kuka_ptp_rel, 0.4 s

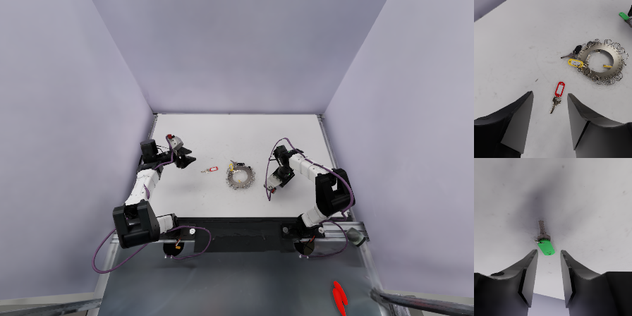R joints 19 90 55 -54 1 -115, 267 -246 52, 1 -1 -100, 72 70 0, 32. L joints 12 70 43 -7 64 30, 318 226 198, 54 -80 -26, -82 -57 2, 48. Camera -165 8 956, 52 0 -85, -1 -100 0

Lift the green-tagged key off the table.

R: PTP_REL {A1 -0.15, A2 -0.25, A3 -0.12, A4 -0.06, A5 -0.13, A6 -0.24}
R: GRIP(31.5)
L: GRIP(48.0)
